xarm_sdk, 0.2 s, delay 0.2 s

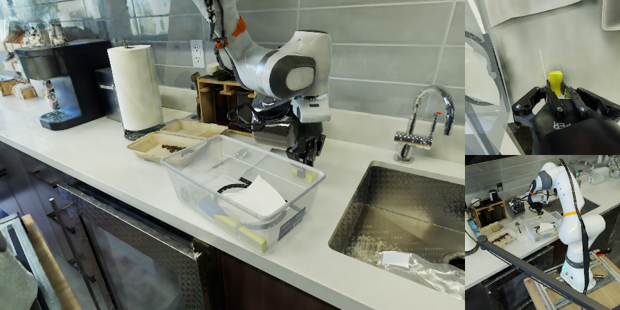R 666 -93 26, 2 0 -100, 100 -5 2, 30. Camera 81 -439 419, 61 65 -45, 71 -70 -6
arm.set_servo_cartesian([666.5, -93.2, 25.9, 178.7, -0.1, 87.2])
arm.set_gripper_position(288)

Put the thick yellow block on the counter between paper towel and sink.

arm.set_servo_cartesian([662.2, -94.4, 22.9, 180.4, 1.8, 87.3])
arm.set_gripper_position(0)
